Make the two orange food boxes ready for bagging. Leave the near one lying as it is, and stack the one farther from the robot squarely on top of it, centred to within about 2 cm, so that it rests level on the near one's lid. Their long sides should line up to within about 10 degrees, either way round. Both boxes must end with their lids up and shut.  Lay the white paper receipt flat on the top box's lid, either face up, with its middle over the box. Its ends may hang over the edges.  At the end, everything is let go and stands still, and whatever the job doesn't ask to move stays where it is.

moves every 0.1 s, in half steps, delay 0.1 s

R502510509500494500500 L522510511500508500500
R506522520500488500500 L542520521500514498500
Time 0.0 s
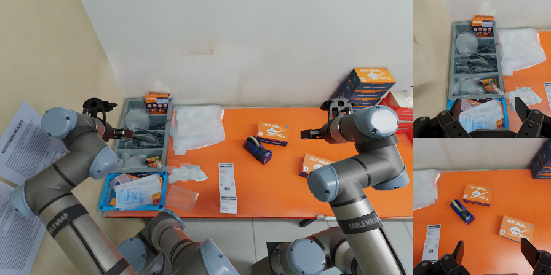C556 R598672365501589546600499499088 L416671367503588548600498497087

R511540535500478500495 L579536541498528498495
R516556550500472500495 L608550558499538496495
R521572564500462500491 L641564575499548496491
R523584572500456500491 L664574586499556496491
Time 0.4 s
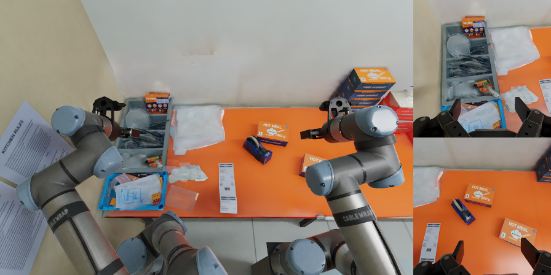C556 R599676368498589546600499506085 L424675372508588547599498488085

R526592579500452500491 L680582594499562496492
R529596584500450500492 L692586598499564496492
R529600586500448500491 L696588599499566494492
R531600586500448500492 L700590600497566493492
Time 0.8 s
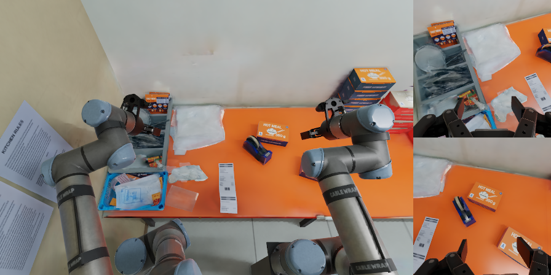C556 R602686377489589545597499525076 L444684383520588543593496464077

R531602586500448502492 L700590598497568493492
R531602586500448502492 L700588598499568494492
R531600586502448502492 L700588600499568494492
R530598588502448500491 L700588600499568494492
